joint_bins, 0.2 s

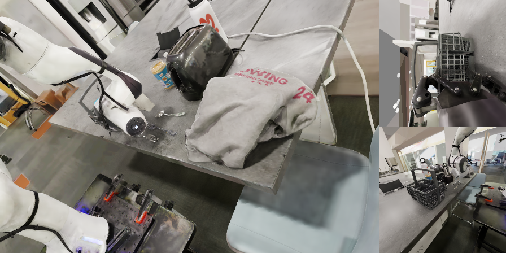R joints -7 28 11 -140 113 107 95, 489 257 78, 38 91 -14, -1 -14 -99, 88. Camera 133 -737 509, 39 70 -60, 48 -71 -52

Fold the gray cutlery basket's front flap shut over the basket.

129 128 127 128 128 127 128 255
